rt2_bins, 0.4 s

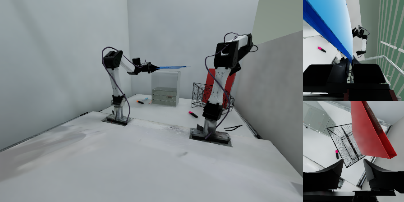R 377 -404 330, 63 40 -67, 46 -88 -10, 68. L 321 111 362, 40 -91 10, -19 2 98, 5. Camera -700 -224 399, 89 34 -29, 36 -93 0

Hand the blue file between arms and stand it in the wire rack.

0 129 160 139 186 136 124 52 128 128 128 127 128 128 255
